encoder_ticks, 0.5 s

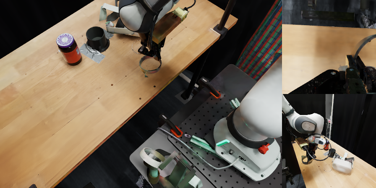R joints -4 3 8 -144 -5 130 2, 377 19 117, -32 -9 -94, -11 99 -6, 5. Camera 44 380 770, 35 -29 -89, -65 -76 0
2006,2082,2144,411,1992,3528,2070,5

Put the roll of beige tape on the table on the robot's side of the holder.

2040,2205,2154,549,1943,3555,2151,0
